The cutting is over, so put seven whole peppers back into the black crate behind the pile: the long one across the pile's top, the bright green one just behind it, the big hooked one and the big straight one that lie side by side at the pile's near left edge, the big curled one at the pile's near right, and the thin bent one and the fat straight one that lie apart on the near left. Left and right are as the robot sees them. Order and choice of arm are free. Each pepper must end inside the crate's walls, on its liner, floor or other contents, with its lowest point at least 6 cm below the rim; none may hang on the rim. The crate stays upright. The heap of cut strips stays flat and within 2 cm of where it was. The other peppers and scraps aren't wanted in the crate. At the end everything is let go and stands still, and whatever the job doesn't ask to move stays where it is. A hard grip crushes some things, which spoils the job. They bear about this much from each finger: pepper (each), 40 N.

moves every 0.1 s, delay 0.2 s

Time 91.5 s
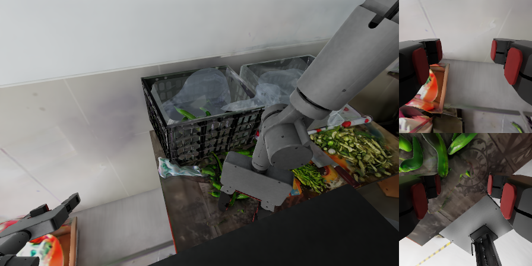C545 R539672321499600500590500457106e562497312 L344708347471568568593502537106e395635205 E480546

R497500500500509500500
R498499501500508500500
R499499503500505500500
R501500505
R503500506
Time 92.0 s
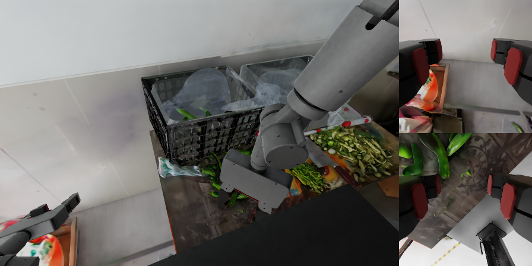C545 R538672322499600500585501447106e561497312 L344708347471568568593502537106e395635205 E480546

R504500507
R504500507
R504500507
R504500507
R504500508
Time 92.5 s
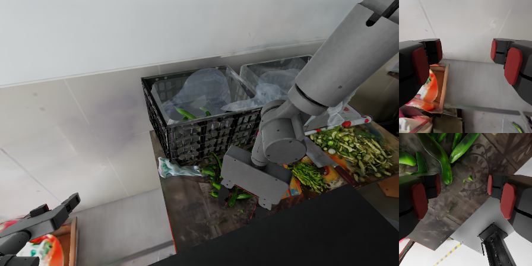C545 R539671325499600500584501446106e563497314 L344708347471568568593502537106e395635205 E480546

R501500507500500500495
R499500506500500500495e498501500
R496500505500501500495e496501499
R493500505500501500495
R492501504500500500495
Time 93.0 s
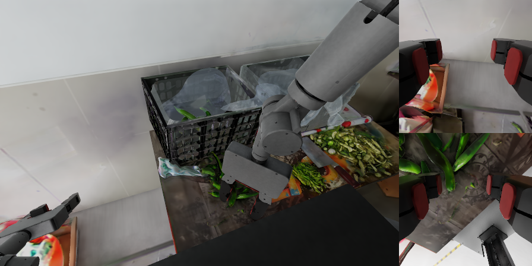C545 R539671329499600501584501446091e565498316 L344708347471568568593502537106e395635205 E480546

R492501504500501500495
R493501504500501500495
R493501504500500500495
R494501503500500500495
R494502503500501500495
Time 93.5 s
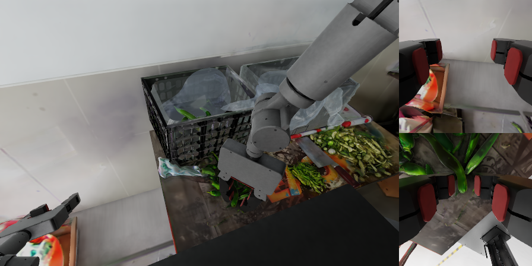C545 R536672332499600501584501446084e564500317 L344708347471568568593502537106e395635205 E480546

R495502502499501500495
R496502502499500500495
R498502501500500500495e496501499
R499502500500500500495e495500497
R498501499500501500495
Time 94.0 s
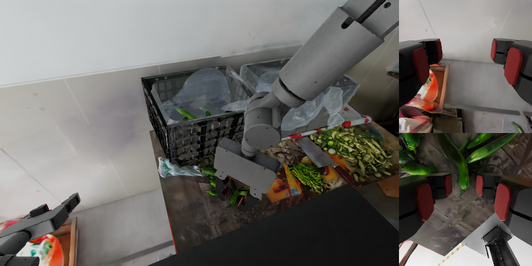C545 R534673333499600500584501446023e563501318 L344708347471568568593502537106e395635205 E480546

R499502500500501500495
R499502500500500500495
R500502500500500500495
R500502500500501500496
hold
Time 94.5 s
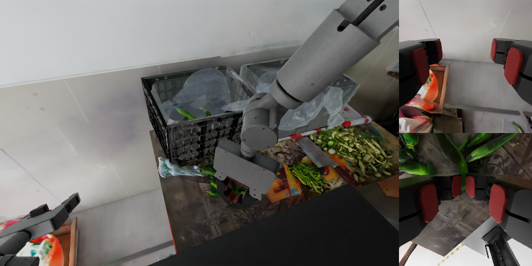C545 R534674333499600500584501446003e562502318 L344708347471568568593502537106e395635205 E480546

hold
R499499499500500500509
R499497499
R499495500
R500492500
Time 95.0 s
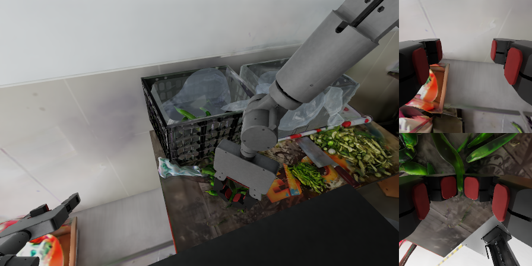C545 R534674333499600500584501446002e562501318 L344708347471568568593502537106e395635205 E480546

R500491500
R500490500
R500490500
R500494500
hold
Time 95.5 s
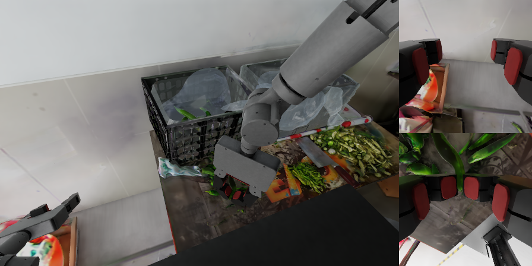C545 R533669334499600501584501446002e563500317 L344708347471568568593502537106e395635205 E480546

hold
hold
R500492500
R500484500
R500471501
R500461501
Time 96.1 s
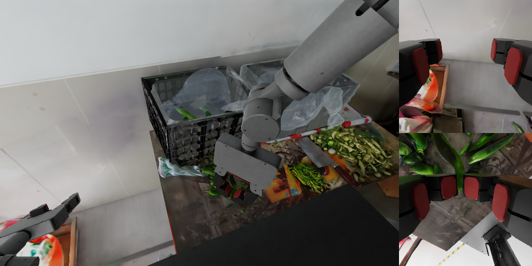C545 R533666334499600501584501446002e568496315 L344708347471568568593502537106e395635205 E480546

R500450508502497500500
R501443513503494501500
R502441521505492501500
R504441524505491501500e531484480
R503441525505491501500
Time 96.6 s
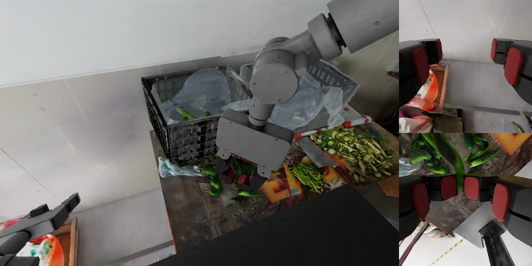C545 R534640338499600504588503453002e582487308 L344709347471568568593502537106e395635205 E480546

R503441525506491501500
R503442527506491501500
R503443530506490501500
R500451539506490501500
R498459547506490501500
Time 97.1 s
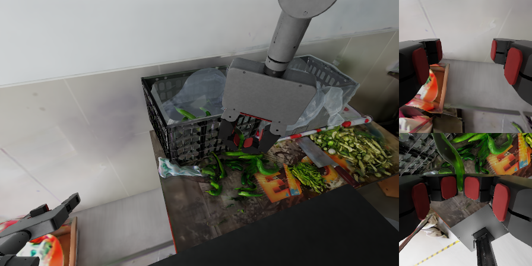C545 R536610353495599514595509470002e594483303 L344709347471568568593502537106e395635205 E480546

R495474555505490500500
R492485559505491500500
R490496561505492501500
R490502561504492501500
R490505561504492500500
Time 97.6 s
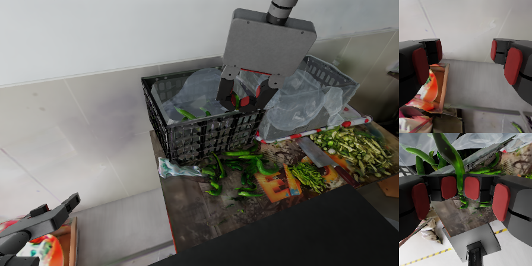C545 R533596382490597524598513488002e593488311 L344709347471568568593502537106e395635205 E480546

R489505562504492500500e475523528
R489517557503492500500
R490530551502493500500
R494547532499496498500
R496558515495499497500
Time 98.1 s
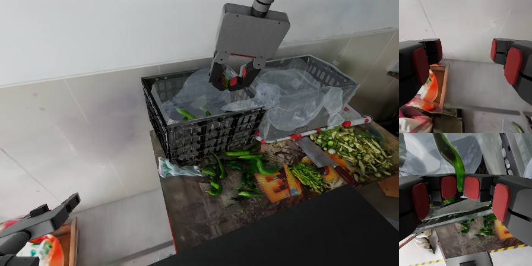C545 R528603414487595528599513503002e583500326 L344709347471568568593502537106e395635205 E480546

R498553506495500498500
R499545501496500498500
R499532501497500499500
R499523501
R500516500
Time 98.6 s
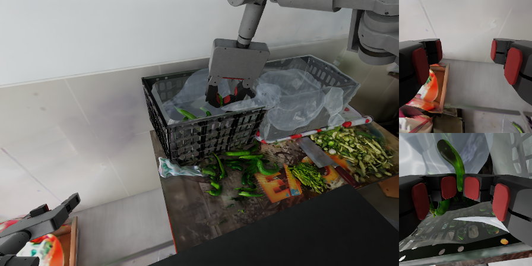C545 R527627417490597521599510503002e575514336 L344709347471568568593502537106e395635205 E480546

R500512500
R500511500e497505502
R500511501e497505502
R500506500
R500502500
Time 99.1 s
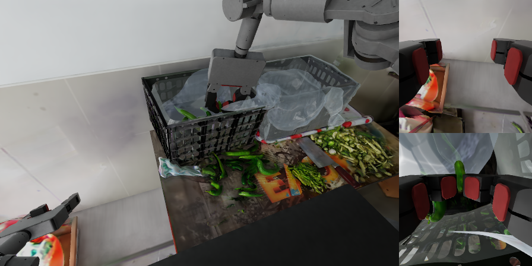C545 R526633418489597521599510503002e574517338 L344709347471568568593502537106e395635205 E480546

hold
hold
hold
R500499500500500499540
R500499500500500499540
R500497500500500500527
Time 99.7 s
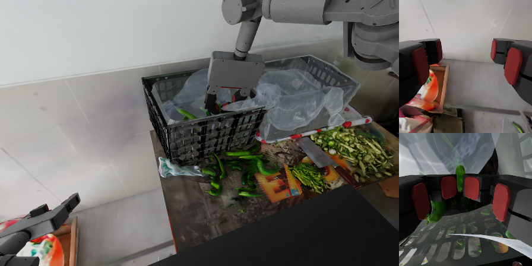C545 R526634418489597521599510503034e574517338 L344709347471568568593502537106e395635205 E480546

R499495499500500500513
R500489499
R500485499501500500510
R500473500502500501500
R501464499502500501505
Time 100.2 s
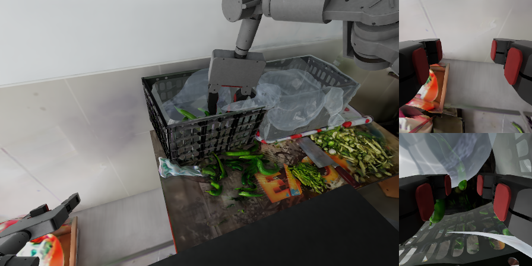C545 R526630418490597522599510503051e575515336 L344709347471568568593502537106e395635205 E480546

R502452497503500501500
R502443496504500502500
R511447485503505502513
R520455473500510502500
R530472461497516501506
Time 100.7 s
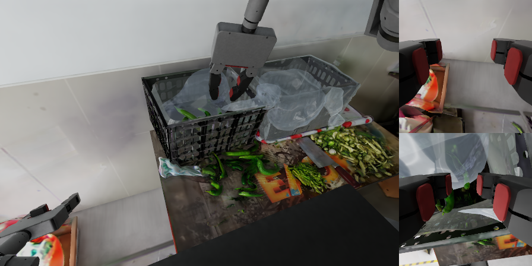C545 R527606415487595527599513502063e581503328 L344709346471568568593502537106e395635205 E480546

R535487454495521501517
R537495451495521501505
R538497452495521501513
R537496452495521501504e520480466
R537496452495521500509e518482465
